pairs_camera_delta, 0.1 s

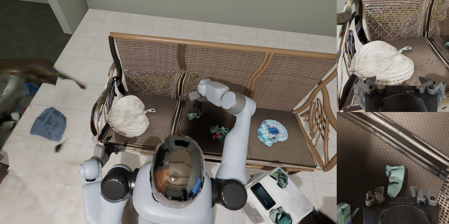R 194 1 1415, -7 50 86, -33 -83 46, 63. L -291 159 1204, 27 -38 88, 94 29 -16, 102. Camera 1285, 2 -49 -87

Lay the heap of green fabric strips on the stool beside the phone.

R: position x=-8 y=+16 z=+22 rotation rx=-0.4 ry=-0.4 rz=+0.9 grip=-1
